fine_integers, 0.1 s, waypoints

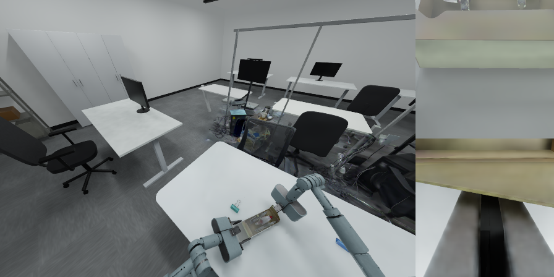R 482 -408 35, 1 0 -100, 93 36 0, 0. L 395 -189 25, 29 -78 -55, -94 -35 0, 75. Base. Camera 212 1 797, 79 0 -62, 0 -100 0
48191,-40768,3495,17771,25827,0,0,39531,-18851,2537,19465,-13487,10529,7489,0,0,0

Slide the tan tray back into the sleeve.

47823,-39904,3493,17867,25842,21,0,39547,-18803,2493,19488,-13492,10539,3363,0,0,2
